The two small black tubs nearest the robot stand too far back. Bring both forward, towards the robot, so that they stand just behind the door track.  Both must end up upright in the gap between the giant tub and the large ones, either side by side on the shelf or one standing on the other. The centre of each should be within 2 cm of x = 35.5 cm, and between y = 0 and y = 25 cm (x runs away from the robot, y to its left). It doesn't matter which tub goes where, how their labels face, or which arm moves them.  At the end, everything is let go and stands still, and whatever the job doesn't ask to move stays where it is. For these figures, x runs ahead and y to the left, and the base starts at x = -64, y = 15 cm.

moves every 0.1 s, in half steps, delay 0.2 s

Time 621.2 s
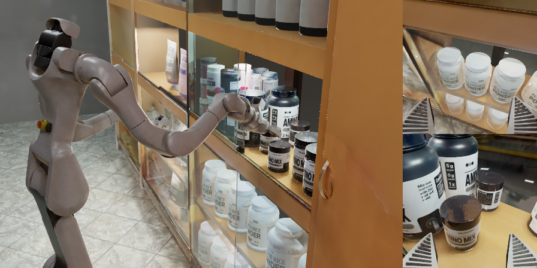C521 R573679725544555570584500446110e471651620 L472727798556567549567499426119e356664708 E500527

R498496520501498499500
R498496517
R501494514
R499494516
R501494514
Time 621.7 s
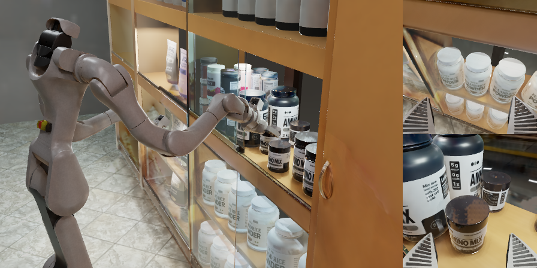C521 R571680728544555571585501447110e470651622 L472727798556567549567499426119e356664708 E500527

R501494514
R502492510
R502490507
R503490505
R503492505
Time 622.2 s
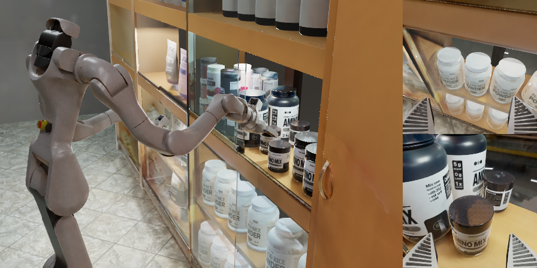C521 R570681730543555571585501447110e470651623 L472727798556567549567499426119e356664708 E500527

R503492505
R503490505
R503492503
R501496501
hold
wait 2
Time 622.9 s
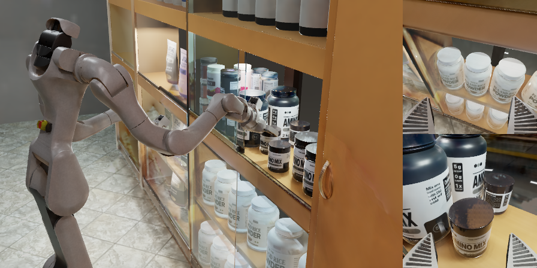C521 R571680731544555571585500447110e470651624 L472727798556567549567499426119e356664708 E500527

R514516520500498500509
R525532541500498500509
R525524538501500499506
R520516534
R520520531
R517518529
R514510523
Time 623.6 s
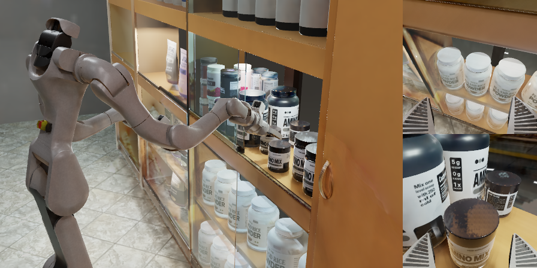C521 R575686738544554571585499448118e471648629 L472727798556567549567499426119e356664708 E500527

R510508519
R509508516
R506504511
R503500505500500500495
R500498500500500500495
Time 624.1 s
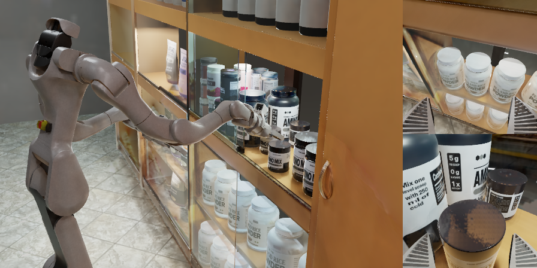C521 R579690744544554571585500448118e473645635 L472727798556567549567499426119e356664708 E500527

R500500500500500500490
R499500499500500500490
R499500499500500500490
R499500499500500500490
R500502497499500501490
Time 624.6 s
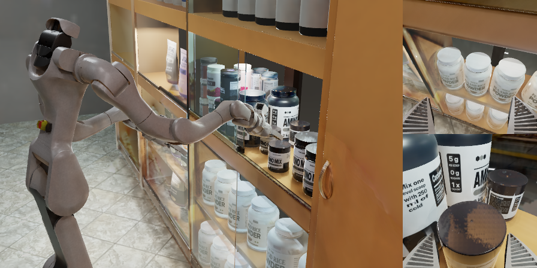C521 R579690744544554572585500448103e473644635 L472727798556567549567499426119e356664708 E500527

R500502497499500501490
R499502499500500500490
R499502499500500500490
R499502499500500500495
R499502499500500500495
